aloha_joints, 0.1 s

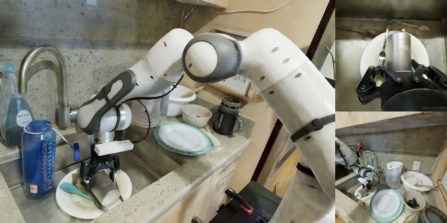R joints 12 54 2 -91 15 126 4, 563 193 47, -35 15 -92, 6 99 14, 88. Camera 40 518 661, 58 -70 -41, -71 -69 17
[0.211, 0.947, 0.043, -1.585, 0.256, 2.208, 0.077, 1.00]

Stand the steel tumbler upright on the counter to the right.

[0.218, 0.951, 0.040, -1.589, 0.253, 2.236, 0.078, 1.00]
